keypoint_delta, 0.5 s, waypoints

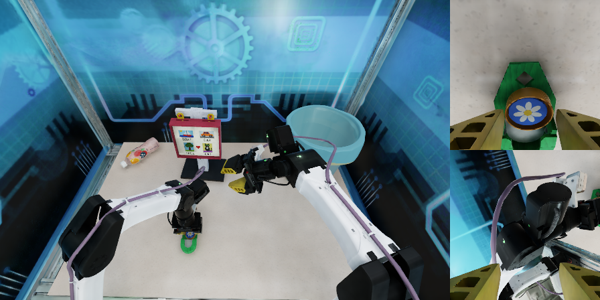R 2 505 374, -87 48 14, 42 85 -32, 46. L -140 779 333, 1 100 -5, 100 -1 1, 42. Camera 807, -1 72 69, 100 1 0

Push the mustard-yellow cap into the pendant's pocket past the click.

R500499500499498502503505499 L497474493510498500502502520
